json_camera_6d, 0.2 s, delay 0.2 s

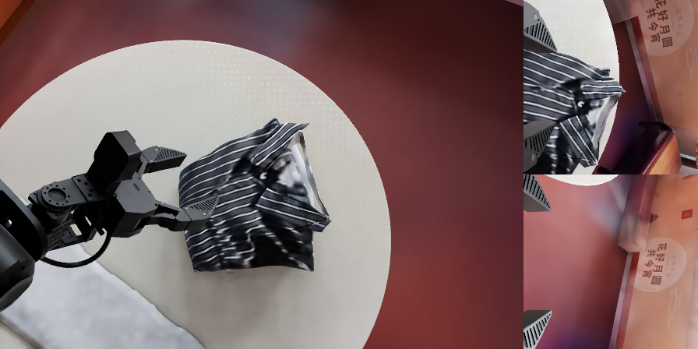R 444 160 776, 6 -52 85, 100 7 -2, 108. L -98 9 832, 60 -18 78, 60 74 -29, 81. Camera 957, 0 -37 -93
{"right": {"position": [0.444, 0.160, 0.776], "rotation": [0.054, -0.848, -0.527, 0.997, 0.075, -0.019], "gripper": 0.108}, "left": {"position": [-0.098, 0.009, 0.832], "rotation": [0.523, -0.645, -0.557, 0.605, 0.741, -0.291], "gripper": 0.081}}

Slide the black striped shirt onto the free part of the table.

{"right": {"position": [0.444, 0.160, 0.776], "rotation": [0.054, -0.848, -0.527, 0.997, 0.075, -0.019], "gripper": 0.108}, "left": {"position": [-0.085, -0.030, 0.845], "rotation": [0.697, -0.584, -0.415, 0.450, 0.807, -0.382], "gripper": 0.062}}
